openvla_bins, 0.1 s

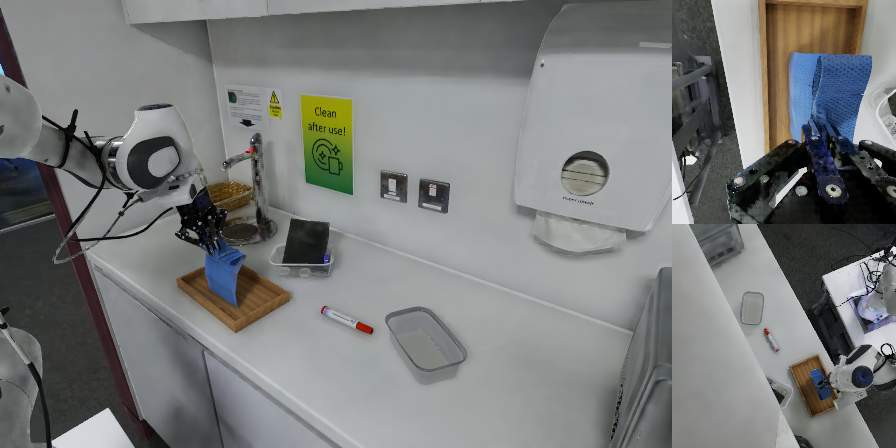R -287 60 933, 16 83 54, 67 -49 56, 9. Camera 604, -2 -90 -44

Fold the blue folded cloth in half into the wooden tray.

133 132 136 128 128 128 0
